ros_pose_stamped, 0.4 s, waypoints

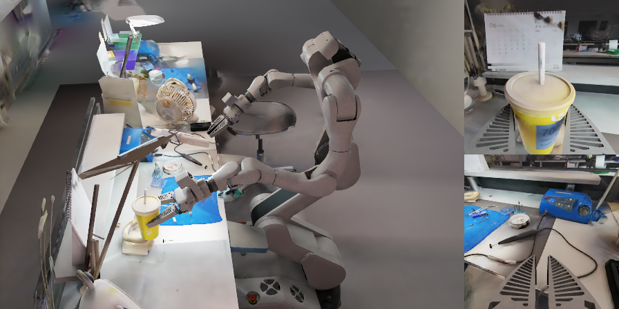R 424 -321 77, 76 27 -59, 32 -95 -1, 21. L 688 305 136, 93 16 -34, 17 -99 -1, 99. Camera 516 1569 1246, -8 -82 -56, -99 10 0
right_pose: {position: {x: 0.4241, y: -0.3209, z: 0.0767}, orientation: {x: -0.880, y: -0.145, z: -0.446, w: 0.078}}
right_gripper: {position: 0.0214}
left_pose: {position: {x: 0.6879, y: 0.3054, z: 0.1358}, orientation: {x: -0.817, y: -0.065, z: -0.571, w: 0.052}}
left_gripper: {position: 0.0989}

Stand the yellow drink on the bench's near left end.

right_pose: {position: {x: 0.4655, y: -0.1872, z: 0.0653}, orientation: {x: -0.834, y: -0.312, z: -0.426, w: 0.160}}
right_gripper: {position: 0.0220}
left_pose: {position: {x: 0.5982, y: 0.4294, z: 0.1376}, orientation: {x: -0.816, y: -0.066, z: -0.573, w: 0.047}}
left_gripper: {position: 0.0924}
